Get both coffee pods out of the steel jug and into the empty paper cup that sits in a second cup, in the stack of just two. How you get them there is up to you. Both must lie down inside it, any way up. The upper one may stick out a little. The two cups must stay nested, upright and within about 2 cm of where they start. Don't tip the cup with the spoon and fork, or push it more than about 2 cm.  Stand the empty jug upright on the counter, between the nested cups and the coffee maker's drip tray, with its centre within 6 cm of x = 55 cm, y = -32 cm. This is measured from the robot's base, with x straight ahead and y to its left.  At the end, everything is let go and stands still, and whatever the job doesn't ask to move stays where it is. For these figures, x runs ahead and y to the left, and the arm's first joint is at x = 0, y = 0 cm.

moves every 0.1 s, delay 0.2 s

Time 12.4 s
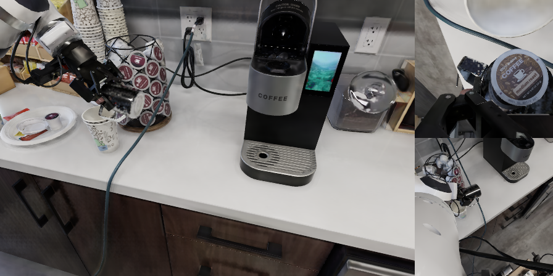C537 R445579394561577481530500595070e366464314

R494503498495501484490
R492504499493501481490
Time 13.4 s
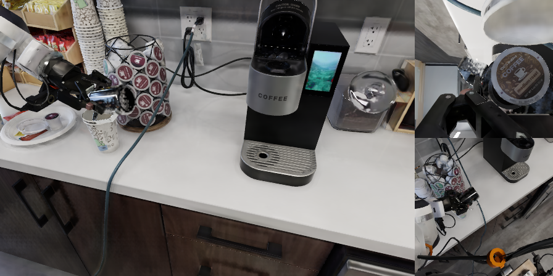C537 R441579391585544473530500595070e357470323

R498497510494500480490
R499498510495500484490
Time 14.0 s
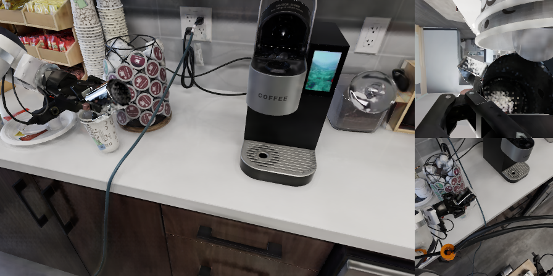C537 R439578393593522471530500595070e351477332

R503498505498500497490
R503499505498500497490
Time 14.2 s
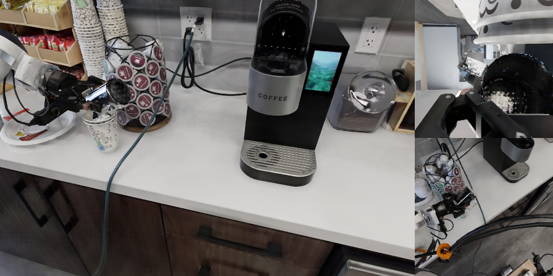C537 R439578393593520471530499595070e350478332

R502500504498500497490
R501501503
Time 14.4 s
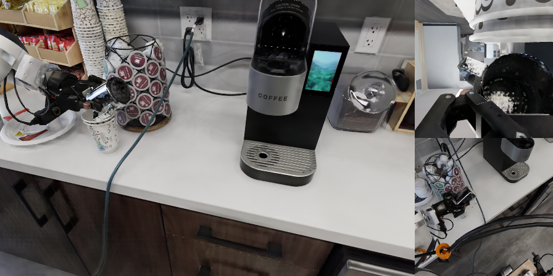C537 R439577393594520471530499595070e350479333

R500501502
hold
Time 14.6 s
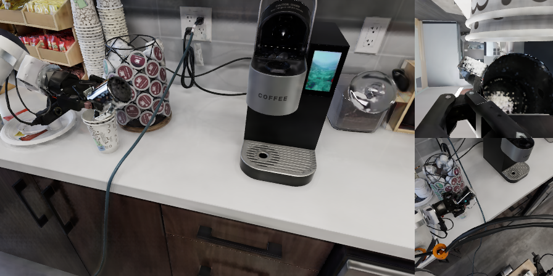C537 R440577394594518471530499595070e350480334

hold
hold
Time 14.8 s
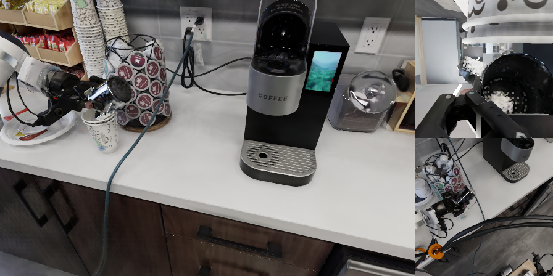C537 R440577395594516471529500596070e349481334

R499500498
R499500498
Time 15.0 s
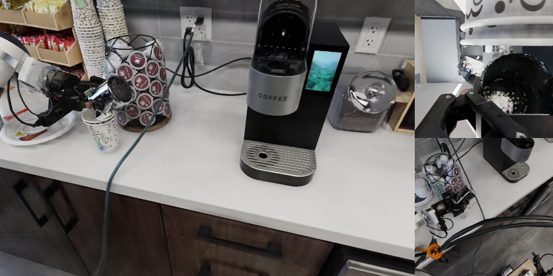C537 R440577395594516471529500596070e349481335

R498500498
R498500498
R499499497501501505490
R500498497502501507490
R504494497504500514490
R507491497507500521490
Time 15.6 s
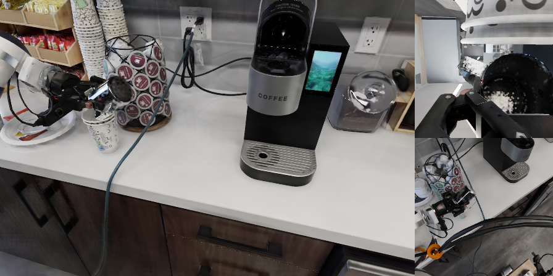C537 R440577395594516470530500595070e349481334

R510489494510500530490
R511487491512500536490
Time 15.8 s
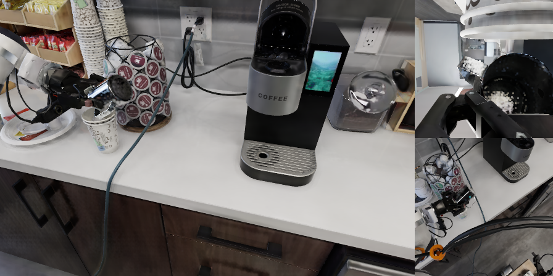C537 R440576395593521470530500595070e350479333

R509487489513499540490
R506489489514498541490
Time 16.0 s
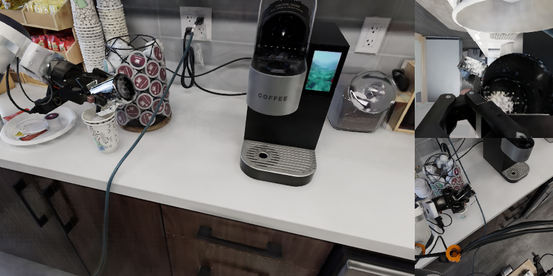C537 R442575396589534470531501595070e353475329

R504491489515498540490
R502492490515499539490
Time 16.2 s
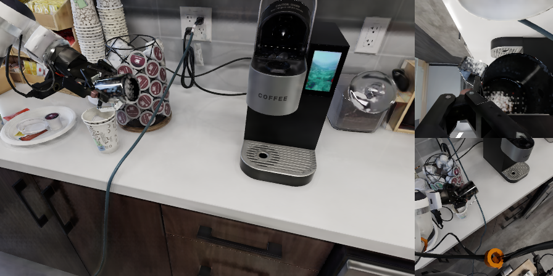C537 R445573395581552472532502595070e359469321

R505493490516501537490
R509493490517503535490
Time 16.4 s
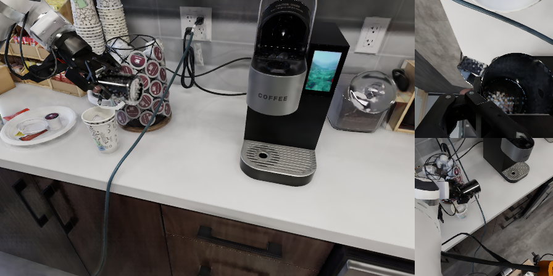C537 R446571394568569475532502595070e364464314

R515492489518506533490
R521490487518508532490
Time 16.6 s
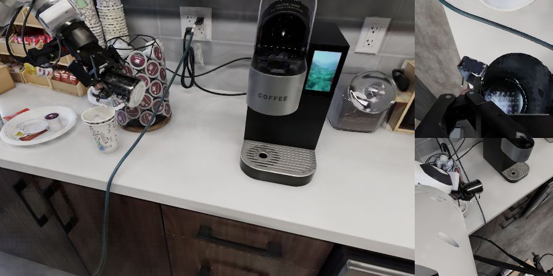C537 R448570392552583480534502594070e367462309

R527488488518510531490
R531486489518512530490
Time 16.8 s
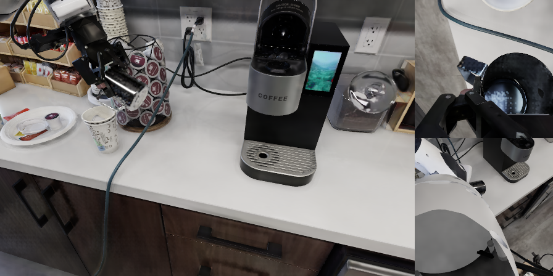C537 R449569389535593485537501593070e370461305

R532488488517513529490
R534492489516514529490
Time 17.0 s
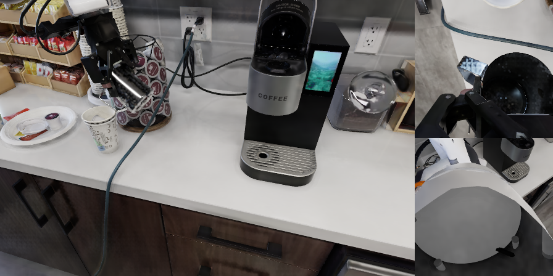C537 R453567387518598493542499591070e373460303

R538507492516514528490
R543520495517515528490
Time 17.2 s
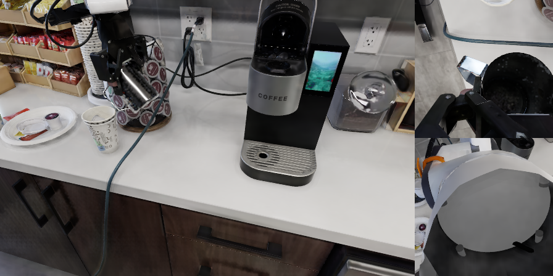C537 R457565384501600502548498588070e376461302

R548540498517515527490
R552554500518516526490
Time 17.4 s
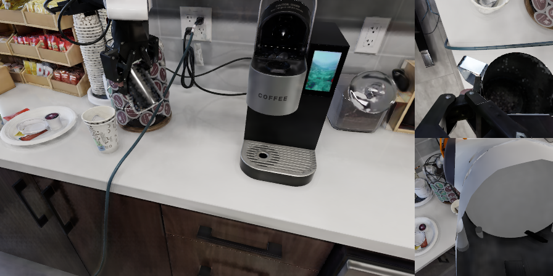C537 R461564382486598513554497584070e380462304

R547565503516515523490
R540570504515514521490
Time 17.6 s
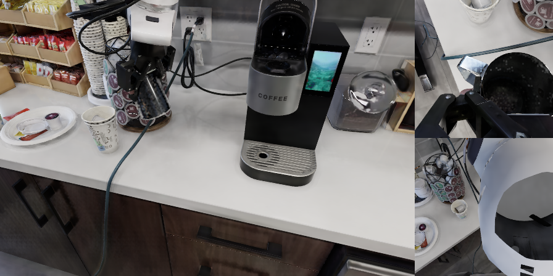C537 R466568381473593525561497579070e386466307

R524569507511511517490
R511566510508508513490
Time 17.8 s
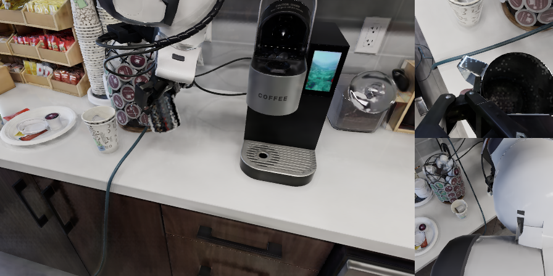C537 R473577380465586536567497574070e394473312

R502557510504506509490
R497549509502504506490
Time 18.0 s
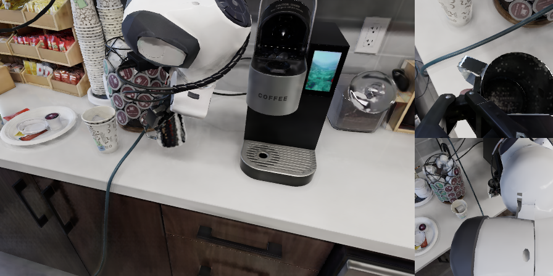C537 R476588381460581543571498571070e402479315

R499539506500504503490
R504532503500504501490
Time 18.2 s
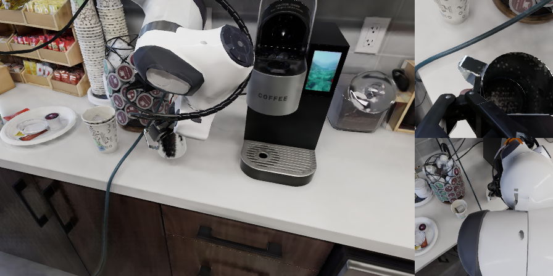C537 R474596382456577546571499570070e405484317

R508525500499504501490
R510521498499505501490
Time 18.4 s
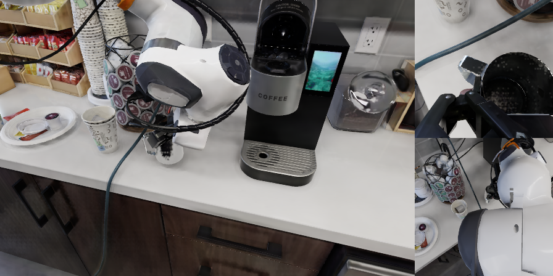C537 R473602384455577546571499570070e407487318

R511516497499505501490
R510513497499505500490
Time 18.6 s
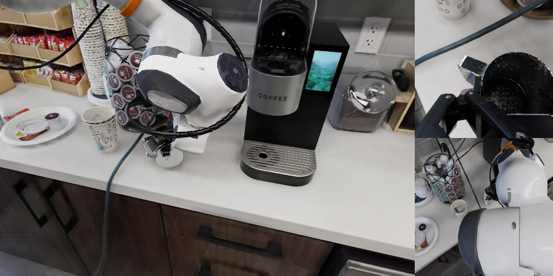C537 R472605384455576546571500570070e407488319

R510510497499504500490
R509509498499504500490
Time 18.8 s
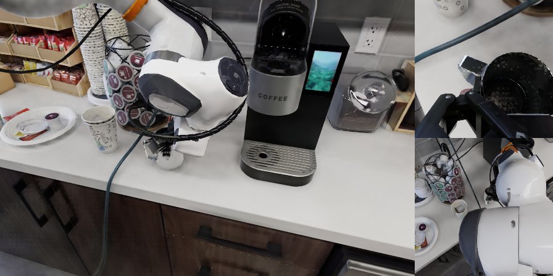C537 R472606384455576546571500570070e408489320

R508508498499504500490
R508508497499505501490
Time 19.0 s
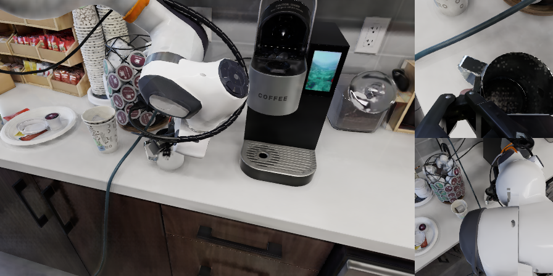C537 R473607384455576546571499570070e408489320

R508508497499505501516
R508508496499505501516
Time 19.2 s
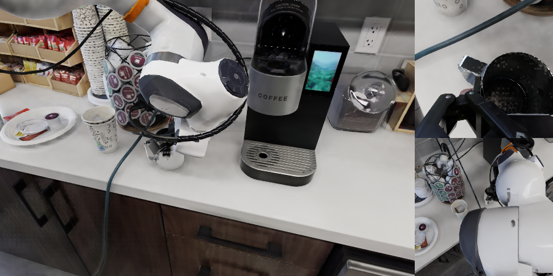C537 R473607384455576546571499570070e408489320

R507507497499504501516
R505505498499503501510
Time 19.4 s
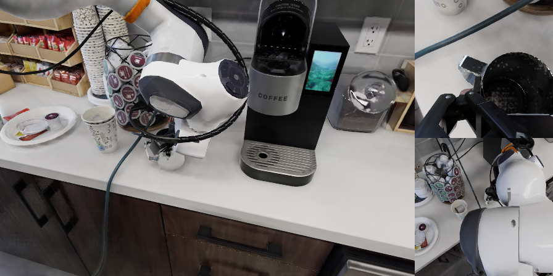C537 R473607384455576547572499570073e408490319

R503503500
R500502501
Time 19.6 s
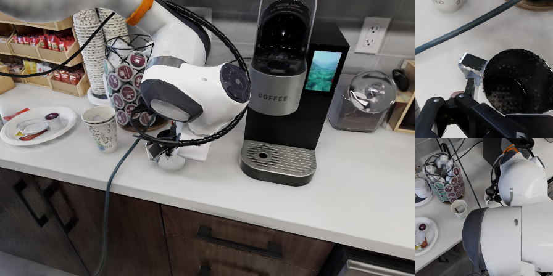C537 R474608383456576547573499569086e409490319

R499501502
hold
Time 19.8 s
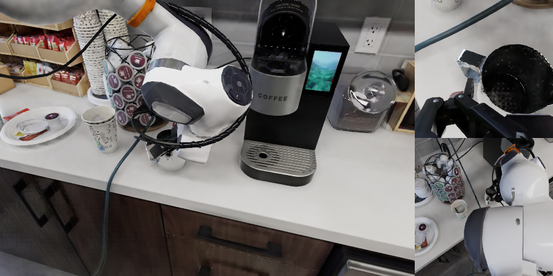C537 R475608383456576548573499568086e410490319

hold
hold
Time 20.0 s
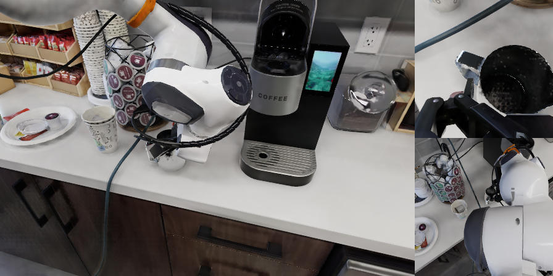C537 R475608383456576548574500568086e410491319

hold
hold
